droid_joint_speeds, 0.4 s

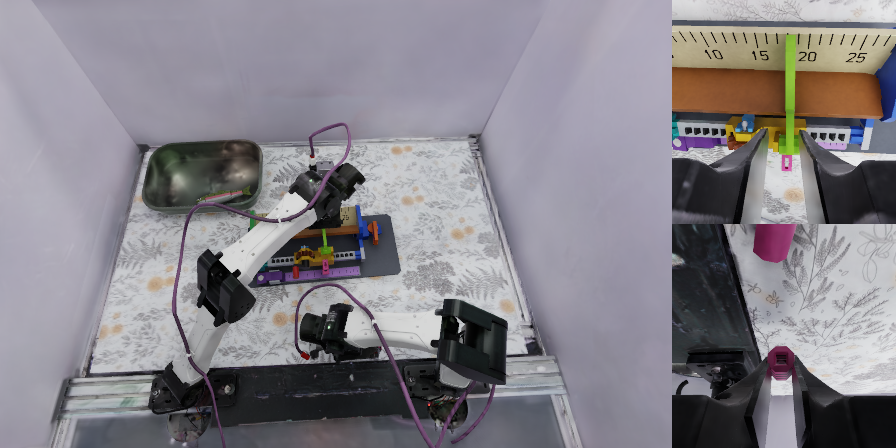R joints 73 94 56 -63 5 -17, 79 -132 46, 3 -22 -98, 100 1 2, 18. L joints -47 133 137 -77 -23 -46, 369 -17 156, 48 8 -88, 7 -100 -5, 25. Camera -81 -27 966, 48 -3 -88, -4 -100 1

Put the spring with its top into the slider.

[-0.03, -0.13, -0.03, 0.26, 0.21, 0.46, 1.00, -0.01, -0.23, -0.32, 0.08, 0.04, -0.11, 0.73]
